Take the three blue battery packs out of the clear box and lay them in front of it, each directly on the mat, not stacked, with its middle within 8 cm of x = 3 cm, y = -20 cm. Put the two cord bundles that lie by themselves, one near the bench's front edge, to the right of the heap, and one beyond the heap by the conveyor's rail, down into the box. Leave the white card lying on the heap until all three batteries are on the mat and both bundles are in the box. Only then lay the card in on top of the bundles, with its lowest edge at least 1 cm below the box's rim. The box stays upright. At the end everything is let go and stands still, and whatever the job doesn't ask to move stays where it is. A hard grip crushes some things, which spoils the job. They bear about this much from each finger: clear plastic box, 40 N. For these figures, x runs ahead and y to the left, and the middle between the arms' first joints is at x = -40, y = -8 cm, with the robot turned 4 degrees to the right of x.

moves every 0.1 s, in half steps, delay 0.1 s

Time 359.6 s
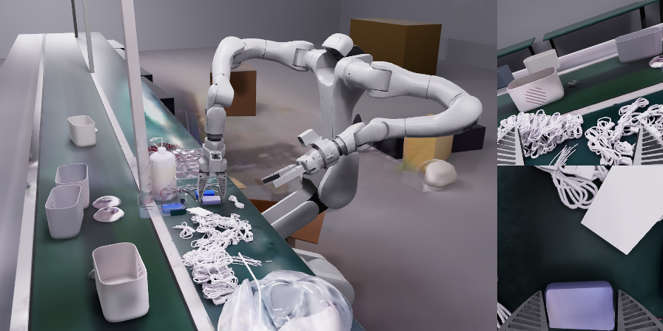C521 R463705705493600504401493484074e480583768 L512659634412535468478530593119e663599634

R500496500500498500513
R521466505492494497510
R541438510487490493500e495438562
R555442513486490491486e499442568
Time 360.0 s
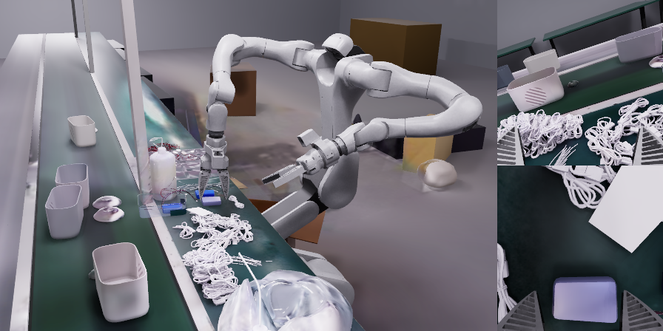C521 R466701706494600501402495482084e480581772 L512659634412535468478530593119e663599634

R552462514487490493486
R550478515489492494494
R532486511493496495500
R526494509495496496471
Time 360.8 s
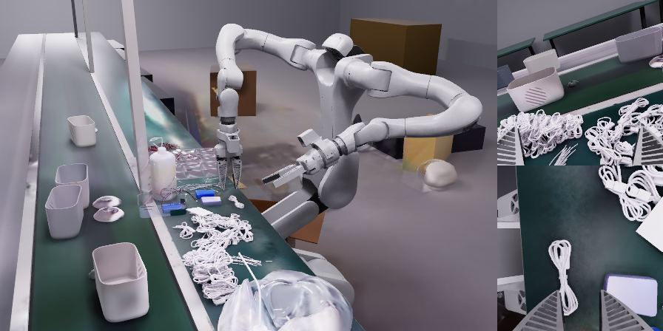C521 R481694709501599490404499474039e480573787 L512659634412535468478530593119e663599634

R513502505496498499500
R511502504
R509502503498498499500
R511500504
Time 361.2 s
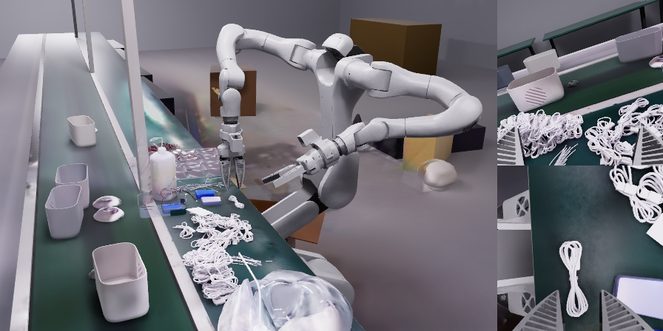C521 R484695710503599488404499473039e481574790 L512659634412535468478530593119e663599634

R511502504498498499500
R508502503
hold
hold
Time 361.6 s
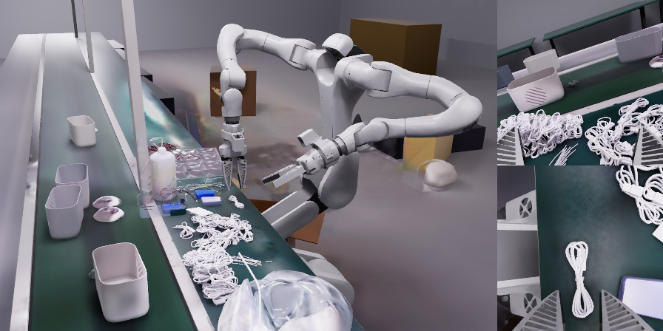C521 R485695711503599487404500472039e481574791 L512659634412535468478530593119e663599634

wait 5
R501522490500492500500
R505544479501486498500
R510548484501490496495
R509542493501498498495
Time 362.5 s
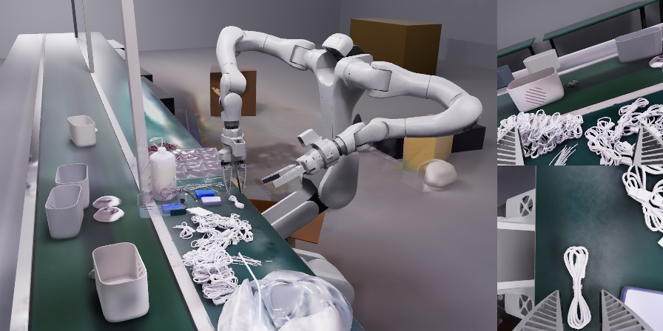C521 R485700708504599487406499466038e480576789 L512659634412535468478530593119e663599634

R506532496
R505528498
R504520499e500524500
R503514499e499520502
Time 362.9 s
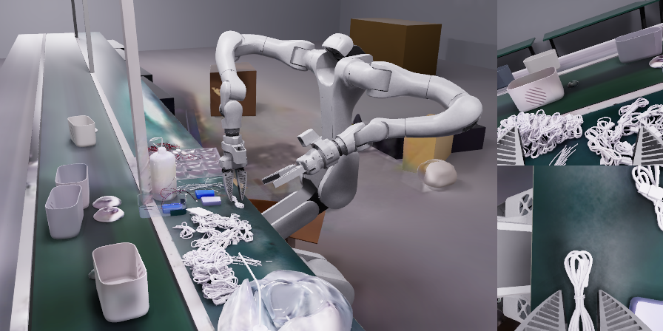C521 R486706707504599487406500466034e480581787 L512659634412535468478530593119e663599634

R501510503500500500491
R497506501500500500491
R499502502500500500472
R502502501501500498476
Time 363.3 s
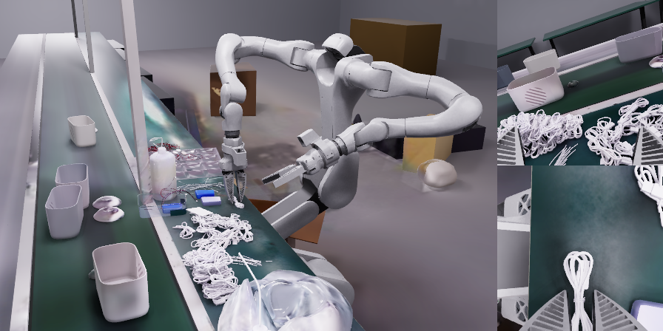C521 R486707707504599487406499466015e480583787 L512659634412535468478530593119e663599634

R498486499501500498495
R494470498
R487450495
R487440495
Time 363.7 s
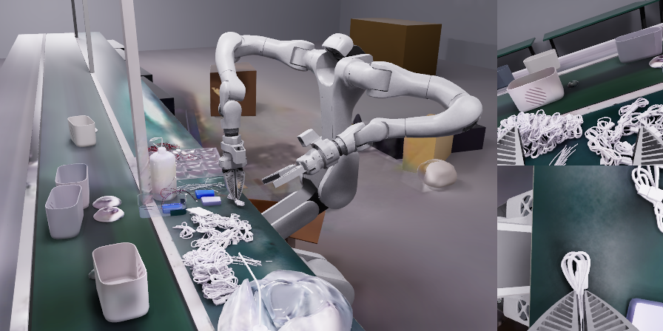C521 R486704707505599487406500465005e480581787 L512659634412535468478530593119e663599634

R487436495
R487436495
R492460497e501488504
R497484501e499504502
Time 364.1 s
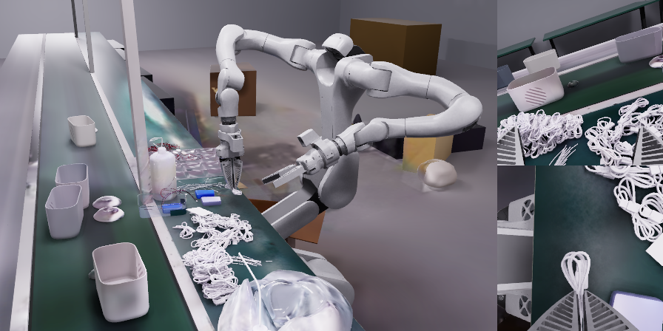C521 R483693705505599487406500465005e480574788 L512659634412535468478530593119e663599634

R502500507
R503500503
hold
hold
